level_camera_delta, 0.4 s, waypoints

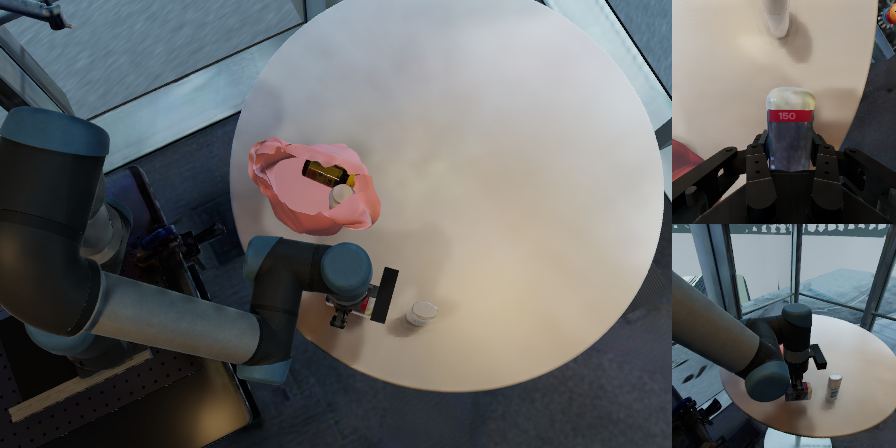R 17 1310 198, 1 100 -1, -28 -1 -96, 39. Camera 1395, 0 97 25, 100 0 0

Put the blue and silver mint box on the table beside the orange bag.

R497506499500500501461
